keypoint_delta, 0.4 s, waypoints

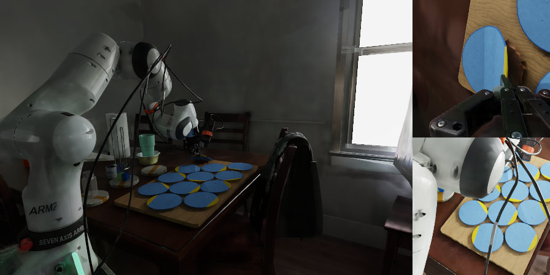R -57 362 1262, 15 84 52, -22 54 -81, 2. Camera 437, -1 21 98, 100 4 0

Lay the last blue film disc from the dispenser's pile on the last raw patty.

R500510500503492513497509488
